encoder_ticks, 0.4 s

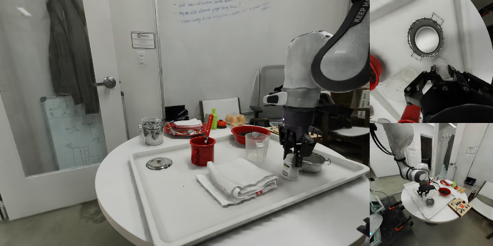R joints -36 17 27 -150 -27 163 -48, 417 -22 56, 0 0 -100, -91 42 1, 38. Camera 127 481 319, 85 -45 -26, -47 -88 -3
1638,2240,2359,337,1745,3905,1499,38

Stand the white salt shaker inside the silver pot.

1521,2095,2517,313,1986,3811,1315,0
